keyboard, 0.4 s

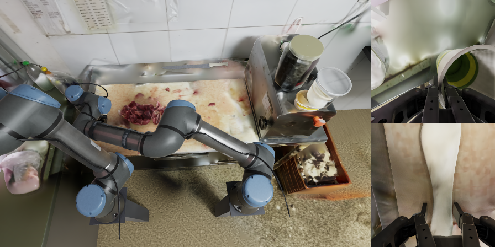R -503 1046 541, 0 100 0, 100 0 -3, 45. L -859 932 571, 5 99 12, 36 -13 92, 8. Camera 1058, -1 89 46, 100 1 0

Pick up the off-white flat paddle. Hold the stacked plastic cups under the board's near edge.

R> r4 w2 x40 L> r20 x8
